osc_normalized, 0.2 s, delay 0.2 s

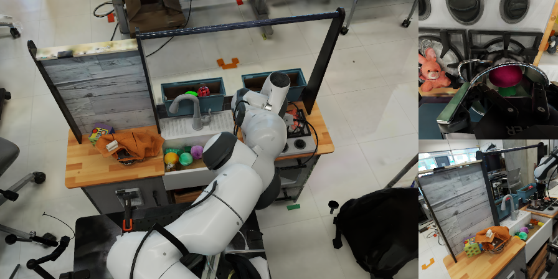R 697 -392 65, 21 2 -98, -7 100 1, 69. Camera -139 -80 1271, 53 -6 -84, -12 -99 0

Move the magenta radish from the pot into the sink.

[0.001, 0.004, -0.002, 0.005, 0.005, -0.001, 0.35]
